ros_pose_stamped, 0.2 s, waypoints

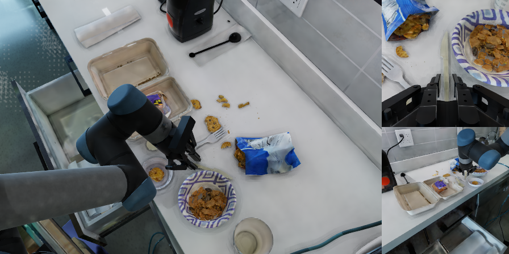R 495 -111 30, 20 -54 -82, -94 -33 -1, 19. Camera 265 -299 815, 35 30 -89, 65 -76 0
pose: {position: {x: 0.4954, y: -0.1113, z: 0.0299}, orientation: {x: 0.778, y: -0.553, z: 0.247, w: 0.169}}
gripper: {position: 0.0190}

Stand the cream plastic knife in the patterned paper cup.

pose: {position: {x: 0.4949, y: -0.1121, z: 0.0238}, orientation: {x: 0.778, y: -0.553, z: 0.246, w: 0.169}}
gripper: {position: 0.0192}
